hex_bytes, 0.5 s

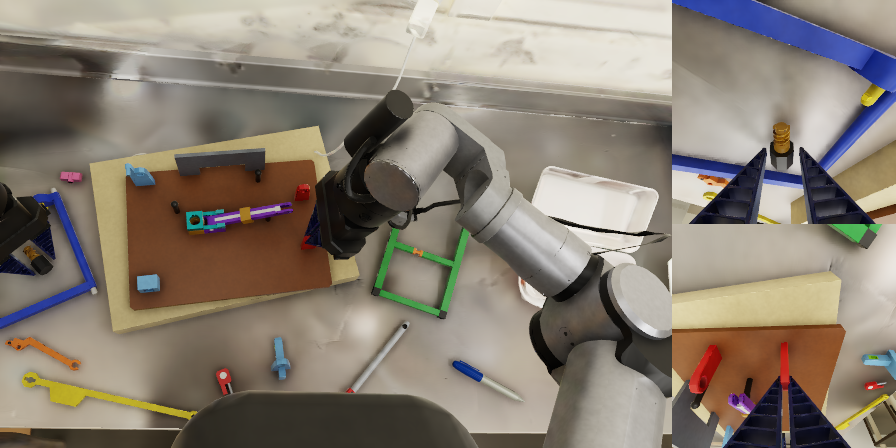R 72 788 247, -26 96 -4, 15 0 -99, 8. L -335 861 214, 17 97 -16, 68 0 73, 35. Camera 878, 13 94 32, 99 -14 0

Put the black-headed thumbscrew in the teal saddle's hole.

800800800800800800FFF7C88037CD7F0C45811A68
